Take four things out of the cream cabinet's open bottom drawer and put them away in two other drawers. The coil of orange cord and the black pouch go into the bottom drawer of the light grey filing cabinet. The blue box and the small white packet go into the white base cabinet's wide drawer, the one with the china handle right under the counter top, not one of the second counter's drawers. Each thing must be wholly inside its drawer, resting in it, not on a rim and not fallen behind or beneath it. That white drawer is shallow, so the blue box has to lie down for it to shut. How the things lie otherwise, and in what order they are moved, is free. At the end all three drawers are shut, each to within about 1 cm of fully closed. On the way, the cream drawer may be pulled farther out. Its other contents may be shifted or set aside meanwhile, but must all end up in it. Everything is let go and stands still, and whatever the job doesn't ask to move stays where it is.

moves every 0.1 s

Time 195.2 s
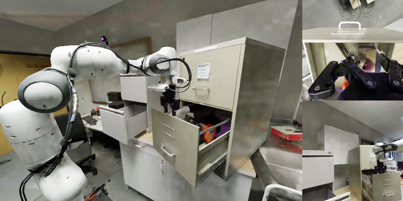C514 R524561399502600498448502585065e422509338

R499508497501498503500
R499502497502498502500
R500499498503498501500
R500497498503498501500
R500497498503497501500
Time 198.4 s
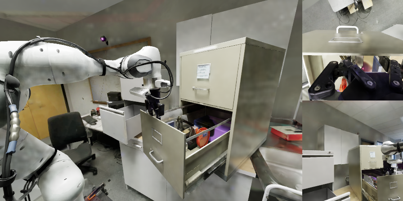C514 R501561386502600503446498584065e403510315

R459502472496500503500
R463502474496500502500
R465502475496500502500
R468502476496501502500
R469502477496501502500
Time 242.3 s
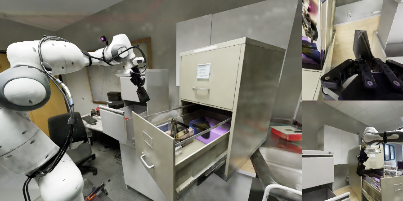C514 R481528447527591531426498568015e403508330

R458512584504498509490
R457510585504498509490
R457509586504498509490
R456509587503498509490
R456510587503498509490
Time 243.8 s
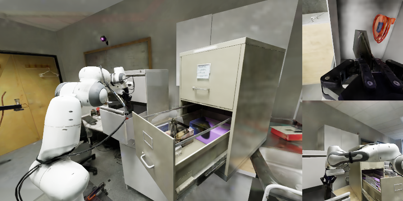C514 R440573511511597522418496558015e420520377

R495588519492502500490
R499585516493502502490
R503582513495503503490
R505572511496503504490
R505564509497504504490
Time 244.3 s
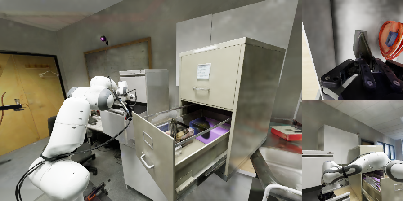C514 R439604515507599514418498557015e424528386

R504550507498503503490
R502540505499503503490
R501532504499503502490
R500529503500503502490
R500525502500503501490
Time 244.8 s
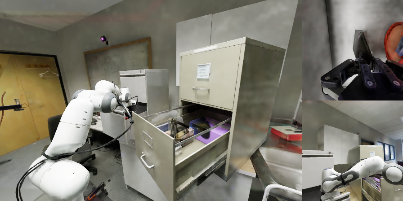C514 R440618516505599512418497557015e425532390

R500523502500503501490
R501516501500503501490
R501510501500503501490
R501506501500503500490
R501504501500503500490
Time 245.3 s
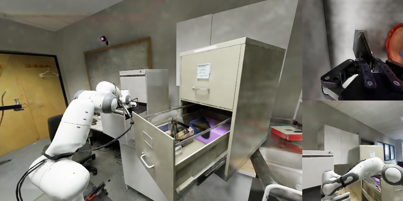C514 R440622516505599512418497557015e426532391

R501504501500503500490
R501504501500503500490
R500504501500503500490
R499504501
R497503502
R497502501
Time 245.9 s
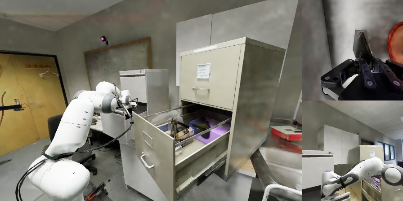C514 R440622517506599512419497559015e425532391

R498502501
R499502500
hold
hold
hold
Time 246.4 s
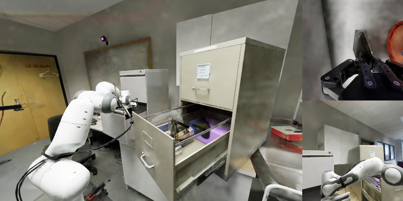C514 R440622517505599512420497560015e425533391

hold
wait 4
R499501500499500501536
R499501500499500501537
R499501500499500501535
R500501500499499500526
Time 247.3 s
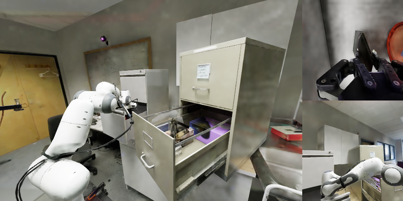C514 R439624516504599512420496560037e425533391

R501490500500499499518
R501477500501499498509
R501454498502499496500
R500437494503500494500
R499423490503500493500
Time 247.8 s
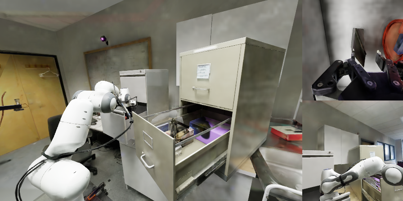C514 R438616518505599514420496559051e424531390

R498416486503500492500
R497411481503500491460
R496410479503501490460
R494410475503501489460
R492411473503502488462
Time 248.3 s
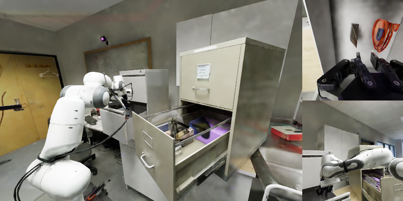C514 R434585514512597519418499557025e419523381

R487421467503502488471
R483432462503503488480
R477449451503503488490
R471464441503503488500
R465481427503503488500
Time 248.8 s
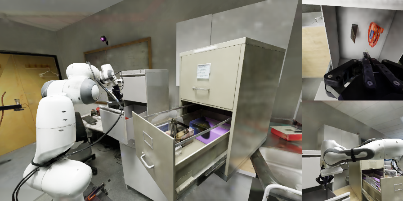C514 R424564505520595523418503557000e413516370

R460493416503503487500
R461501415503502487500
R465505419505502487500
R476514432507502487500
R485522444509502487500
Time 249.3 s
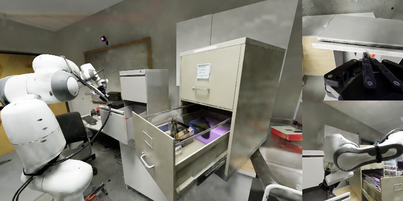C514 R404563479529593524419511557000e404508345

R496537461511501487500
R502549473512500487500
R508558484513500488500
R511563490514500488500
R516555498512500490500
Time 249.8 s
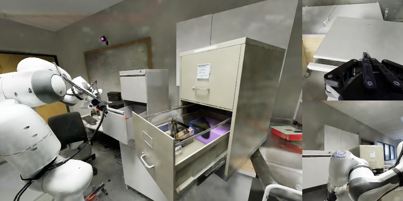C514 R402580473539586533420514558000e402508334

R519545504510499492500
R519528507508500494500
R517516510506500496500
R511507508505500497500
R506501505504499497500
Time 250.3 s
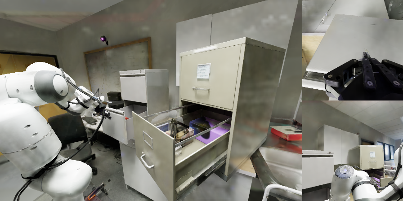C514 R407593475543582538420514559000e402508337

R504499503504499497500
R503497502504499497500
R503497501503500497500
R504498501503500497500
R503498500503500498500
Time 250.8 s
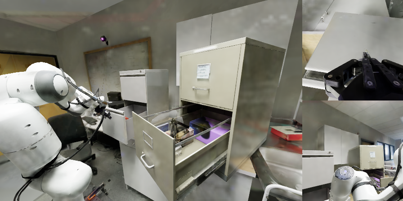C514 R407593476544581539420515559000e401508337

R502499499
R502499497
R502499497
R501498497
R500498498
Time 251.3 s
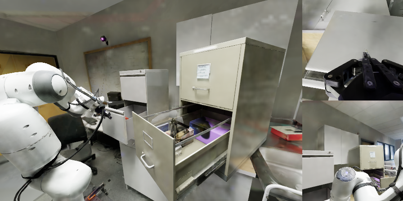C514 R408593476544580541420514559000e401508337

hold
hold
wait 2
R503501504
R506501508
R508501513
